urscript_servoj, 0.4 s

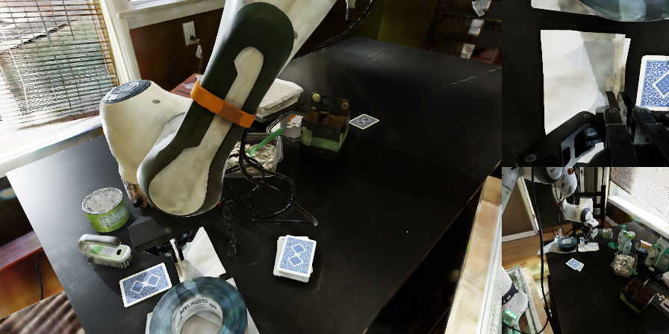R joints 20 45 5 -104 -8 147 57, 570 277 33, -2 -1 -100, 43 90 -2, 9. Camera 200 500 546, 49 -63 -60, -80 -59 -4
servoj([0.3576, 0.7843, 0.0954, -1.8131, -0.1312, 2.5689, 1.0009])
rq_move(230)

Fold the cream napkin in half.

servoj([0.3576, 0.7844, 0.0954, -1.8123, -0.1287, 2.5689, 0.9939])
rq_move(150)
